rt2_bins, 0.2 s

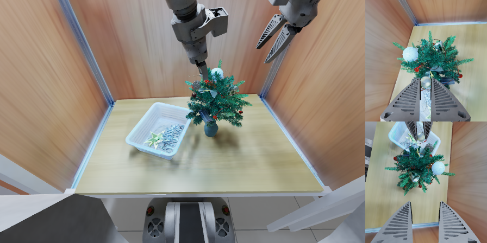R 434 -266 480, 30 14 -94, 94 14 32, 67. L 409 -52 408, 39 -29 -87, -91 -28 -31, 25. Base. Head 0 45. Camera -114 27 679, 71 0 -71, 0 -100 -1

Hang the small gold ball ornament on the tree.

0 128 128 128 128 128 128 109 127 123 131 129 127 125 216 128 128 128 128 128
